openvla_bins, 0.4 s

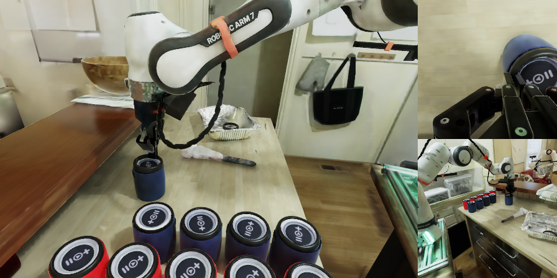R -155 41 633, -6 85 52, -18 50 -85, 4. Camera 440, 4 -89 -45

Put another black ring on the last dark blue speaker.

128 128 128 128 128 128 0
